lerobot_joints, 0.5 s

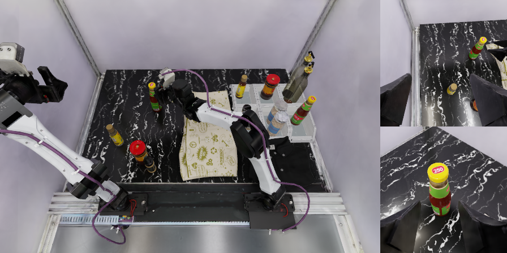R joints 46 126 98 16 0 0, 455 160 188, 69 69 -21, 71 -70 0, 57. L joints 55 82 127 -78 57 28, 249 439 475, 95 -9 -30, -9 -100 1, 86. Camera -189 13 951, 51 1 -86, 0 -100 -1
{"right_j1.pos": 45.9, "right_j2.pos": 126.1, "right_j3.pos": 97.7, "right_j4.pos": 15.7, "right_j5.pos": 0.4, "right_j6.pos": 0.3, "right_grip.pos": 66, "left_j1.pos": 54.9, "left_j2.pos": 82.0, "left_j3.pos": 127.2, "left_j4.pos": -77.8, "left_j5.pos": 56.7, "left_j6.pos": 27.7, "left_grip.pos": 100}

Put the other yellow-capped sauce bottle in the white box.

{"right_j1.pos": 46.0, "right_j2.pos": 142.9, "right_j3.pos": 124.0, "right_j4.pos": 3.9, "right_j5.pos": 0.4, "right_j6.pos": 0.2, "right_grip.pos": 66, "left_j1.pos": 54.9, "left_j2.pos": 82.0, "left_j3.pos": 127.2, "left_j4.pos": -77.8, "left_j5.pos": 56.7, "left_j6.pos": 27.7, "left_grip.pos": 100}
